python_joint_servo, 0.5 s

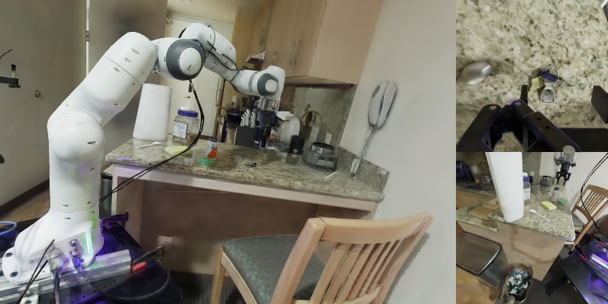R joints -11 32 5 -73 -3 104 -110, 710 -93 101, -1 0 -100, -98 -21 1, 70. Camera -195 -659 345, 74 61 -27, 66 -73 16
arm.servo_j([-0.190, 0.561, 0.084, -1.271, -0.046, 1.822, -1.914])
arm.gripper.move(0.070)

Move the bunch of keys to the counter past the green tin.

arm.servo_j([-0.194, 0.560, 0.089, -1.273, -0.038, 1.823, -1.918])
